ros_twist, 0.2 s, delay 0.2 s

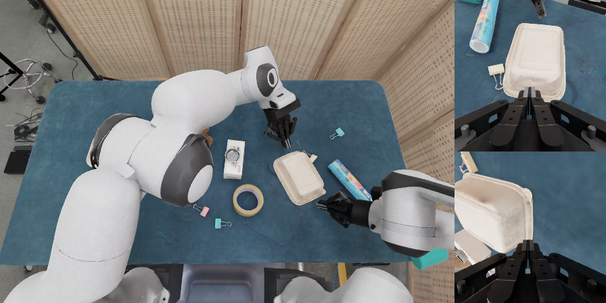R 289 -313 54, 28 62 -74, -73 -37 -58, 1. L 496 -198 68, -59 -41 -69, -57 82 0, 1. Camera 139 -8 856, 37 2 -93, 5 -100 0

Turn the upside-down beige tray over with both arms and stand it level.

right_twist: {linear: {x: 0.003, y: 0.000, z: -0.016}, angular: {x: 0.00, y: 0.00, z: 0.00}}
right_gripper: {position: 0.000}
left_twist: {linear: {x: 0.001, y: -0.002, z: -0.022}, angular: {x: 0.00, y: 0.02, z: -0.01}}
left_gripper: {position: 0.000}
